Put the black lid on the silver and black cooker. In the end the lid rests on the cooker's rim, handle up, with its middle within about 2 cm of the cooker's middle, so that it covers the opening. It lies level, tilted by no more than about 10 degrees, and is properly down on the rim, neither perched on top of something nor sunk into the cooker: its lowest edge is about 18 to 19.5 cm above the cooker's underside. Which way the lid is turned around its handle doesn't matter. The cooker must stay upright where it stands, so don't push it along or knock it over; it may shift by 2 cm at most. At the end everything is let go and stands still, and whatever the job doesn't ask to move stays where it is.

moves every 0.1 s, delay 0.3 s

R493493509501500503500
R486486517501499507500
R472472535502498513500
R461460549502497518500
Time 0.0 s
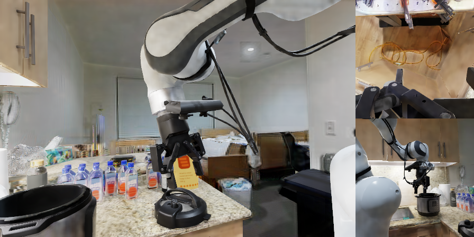C499 R508539355523597492427512433087e595448303

R455453559502497521500
R451450563502497522500
R449451563502496523500
R447452562502496523500
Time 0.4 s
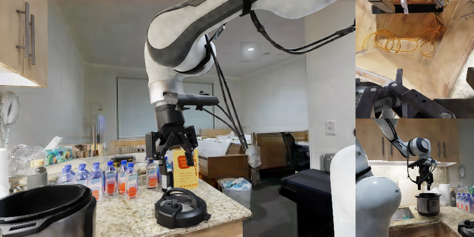C499 R499530365508600496427503432087e594448304

R452457555501496520500
R458463549501496518500
R467472538500497513500
R474479529500497510500
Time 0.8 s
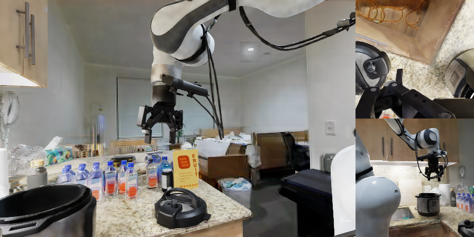C499 R486516383485599500429489430087e591446309

R483486518500498506500
R488491511500498504500
R492494507500498503500
R494496505500498503500
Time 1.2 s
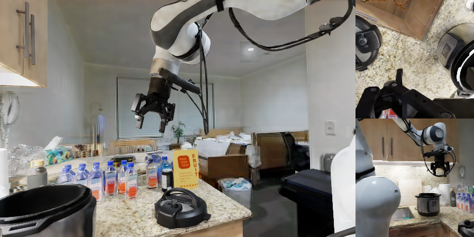C499 R479510392475597500432483429087e588445313

R495496504
R496497504
R497497504
R498498504
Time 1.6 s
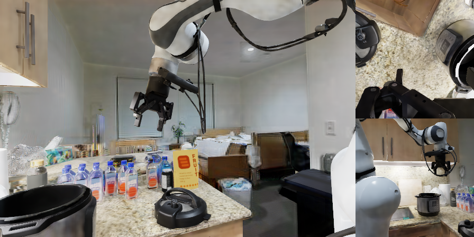C499 R478509392474597501433482428087e587445314

R499499503
hold
hold
hold
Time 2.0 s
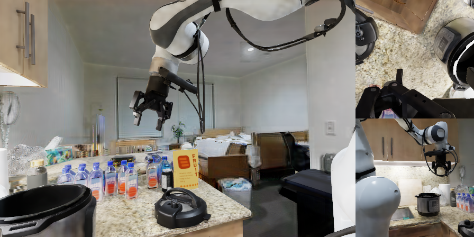C499 R477508393472596500434481428087e587445314

hold
hold
R506507509500500498476
R511513518500499497476
R521527537500497494478
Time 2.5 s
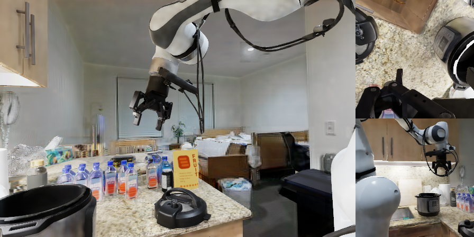C499 R477508393472596500434481428087e586445315

R529538551501495492488
R533547561501494490500
R534551565502493489500
R532553564502493489500
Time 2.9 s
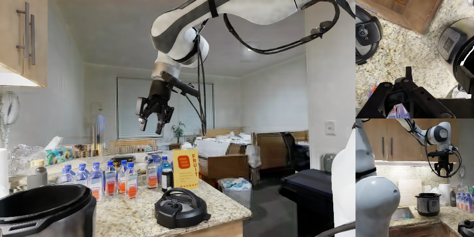C499 R481514400475597499435482426062e584445318

R530554562503492489500
R528556558503492489500
R527558556503492489500
R526562552502492489500
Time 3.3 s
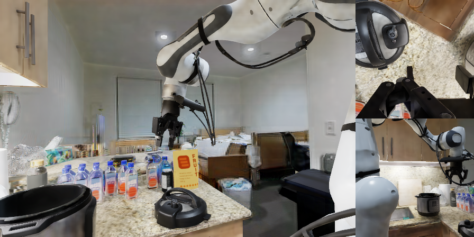C499 R492529419483599498438488422062e576445327

R524565549502492489500
R520561541502493490500
R515556533502494491500
R509541523502496493500
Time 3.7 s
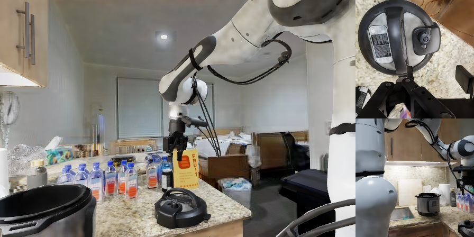C499 R500548434492600498443494418062e568448338

R506529516502497495500
R503514510502498497500
R503504506502498498500
R503498504502498498500
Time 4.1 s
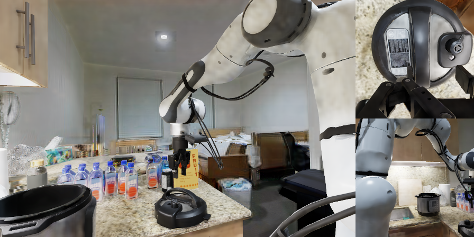C499 R504562441498600498445497416062e562451346

R503497502
R503497501
R503498501
R502498500
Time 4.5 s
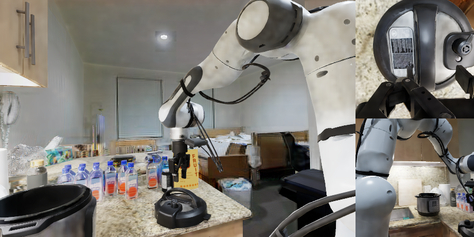C499 R504565443498600498446498416062e560452349

R501498499
R500498499
R500499498
R499499498
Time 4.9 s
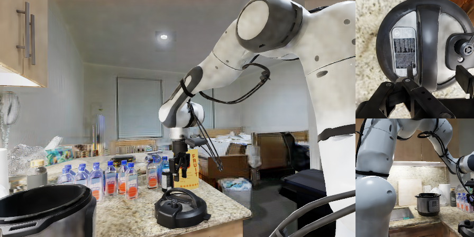C499 R505565443500600500447500415062e560452349

R499499498
R500499498
R500499498
hold
hold
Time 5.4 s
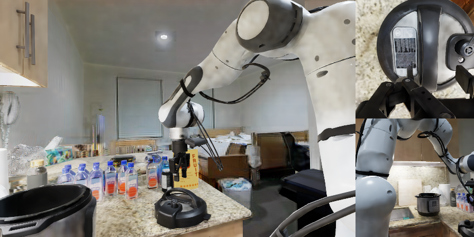C499 R505565443500600500448500415062e560452348

hold
R501500498
R501501498
R501501499
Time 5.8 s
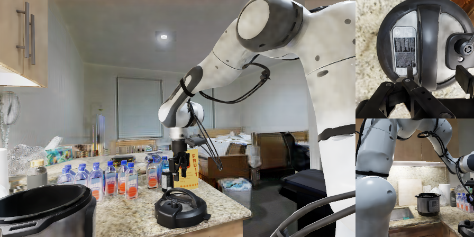C499 R504564443500600500448500415062e560452348

R502501499
hold
hold
hold
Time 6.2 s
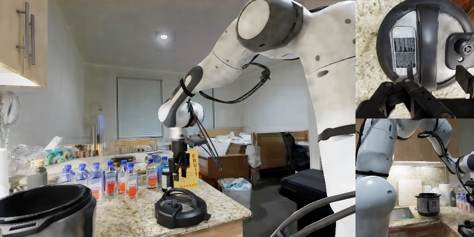C499 R504565443500600500447500415062e560452348

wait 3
R500514499
R500529499
R499540500
R498548502
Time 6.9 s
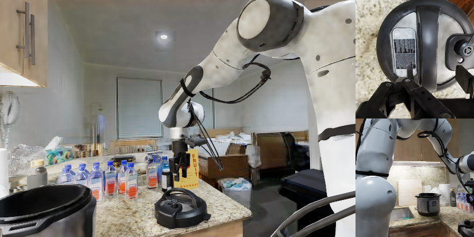C499 R505565443500600500447500415062e560452348

R496542504
R495535504
R494522504499500501460
R493512504499500502460
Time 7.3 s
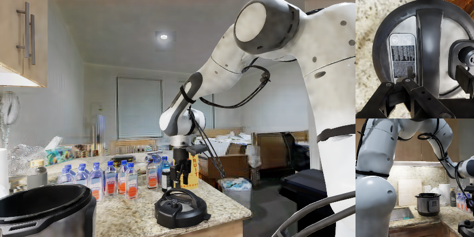C499 R506575442501600500447501415062e558453350

R493506504500500502460
R492504504500500502460
R493504504500500502460
R493504503499500502470
